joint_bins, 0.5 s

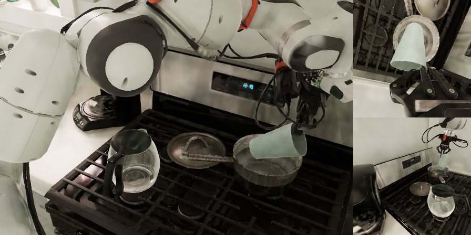R joints -28 33 -11 -77 19 109 27, 613 -380 233, 13 17 -98, 93 32 18, 7. Camera -208 -478 778, 72 41 -55, 49 -87 0

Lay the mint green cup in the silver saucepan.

121 144 135 149 137 112 125 0
